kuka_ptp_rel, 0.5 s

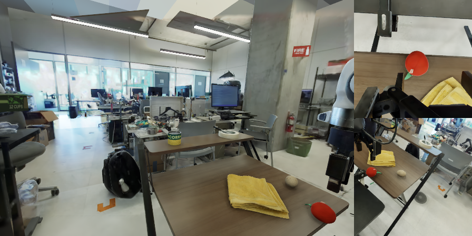R joints 5 13 -10 -151 13 164 -24, 416 -48 129, -1 3 -100, -11 99 3, 81. Camera 266 513 372, 90 -39 -17, -39 -92 3

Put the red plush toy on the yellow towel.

PTP_REL {A1 -2.74, A2 9.98, A3 3.39, A4 3.80, A5 1.93, A6 6.35, A7 -0.26}
GRIP(80.4)
